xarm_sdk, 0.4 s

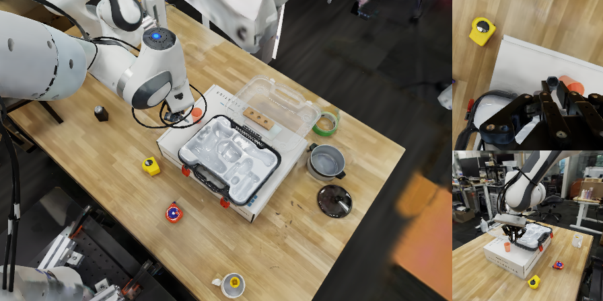R 593 92 221, 8 9 -99, 94 33 10, 18. Camera 269 -351 1001, 36 28 -89, 62 -78 1
arm.set_servo_cartesian([592.6, 91.8, 221.2, 174.0, -3.3, 109.7])
arm.set_gripper_position(171)

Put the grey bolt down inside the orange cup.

arm.set_servo_cartesian([628.2, 98.1, 233.6, 177.1, -23.1, 102.7])
arm.set_gripper_position(0)
